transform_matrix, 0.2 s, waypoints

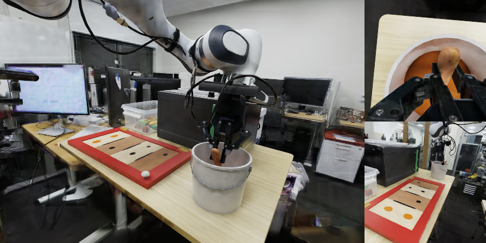R 484 -408 141, -41 0 -91, -1 100 0, 23. Camera 74 -554 354, 81 52 -27, 55 -83 5
matrix: -0.913 -0.008 -0.407 0.484 -0.007 1.000 -0.005 -0.408 0.407 -0.001 -0.913 0.141; gripper: 0.023

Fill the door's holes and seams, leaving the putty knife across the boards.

matrix: -0.914 -0.011 -0.406 0.484 -0.011 1.000 -0.004 -0.407 0.406 0.001 -0.914 0.143; gripper: 0.000
